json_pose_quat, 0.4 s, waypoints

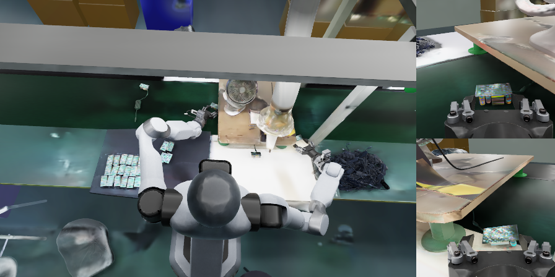R 529 -549 21, 84 40 -37, 44 -90 0, 74. L 751 -7 21, 82 -43 -38, -46 -89 0, 60. Camera -146 21 1279, 46 0 -89, 4 -100 2
{"right": {"position": [0.529, -0.549, 0.021], "rotation": [0.125, -0.807, -0.185, -0.547], "gripper": 0.074}, "left": {"position": [0.751, -0.007, 0.021], "rotation": [0.131, 0.806, -0.197, 0.542], "gripper": 0.060}}

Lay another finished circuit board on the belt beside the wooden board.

{"right": {"position": [0.532, -0.549, 0.020], "rotation": [0.121, -0.809, -0.179, -0.547]}, "left": {"position": [0.750, -0.001, 0.022], "gripper": 0.019}}
